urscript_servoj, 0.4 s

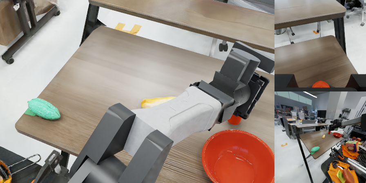R joints -14 160 132 -5 0 0, 676 -166 61, 82 -21 -53, -24 -97 0, 30. Camera 98 -190 698, 58 31 -75, 47 -88 0
servoj([-0.2391, 2.7858, 2.3083, -0.0838, 0.0068, 0.0026])
rq_move(152)

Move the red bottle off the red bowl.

servoj([-0.2421, 2.7804, 2.3159, -0.0987, 0.0018, 0.0021])
rq_move(36)
